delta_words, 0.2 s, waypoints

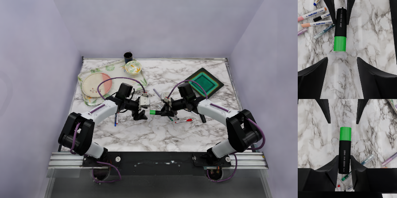R 88 860 407, -86 51 -1, 0 1 100, 26. L -6 859 405, 86 51 0, 1 -2 -100, 65. Camera 966, 1 87 50, 100 -1 0

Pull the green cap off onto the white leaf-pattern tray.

R right 1 down 2 near 2 tipaway 0 close 26 L right 16 up 1 away 2 cw 1 close 1
